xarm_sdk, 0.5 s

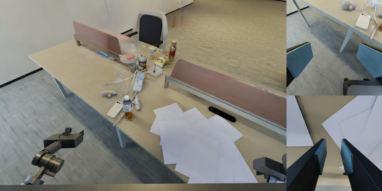R 266 -597 90, 17 -8 -98, 46 89 1, 25. L 480 402 112, 75 1 -67, 2 -100 1, 82. Base. Camera 71 3 846, 70 -1 -71, -1 -100 1
right.set_servo_cartesian([266.2, -597.1, 90.4, 179.4, 10.9, 152.8])
right.set_gripper_position(263)
left.set_servo_cartesian([479.9, 402.0, 112.4, 179.0, -48.2, 2.0])
left.set_gripper_position(850)
base.move(0.0, 0.0, 0.0)

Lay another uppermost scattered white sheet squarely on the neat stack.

right.set_servo_cartesian([332.2, -481.8, 77.2, 180.1, 12.7, 153.2])
right.set_gripper_position(270)
left.set_servo_cartesian([479.9, 402.1, 112.5, 179.0, -48.2, 2.0])
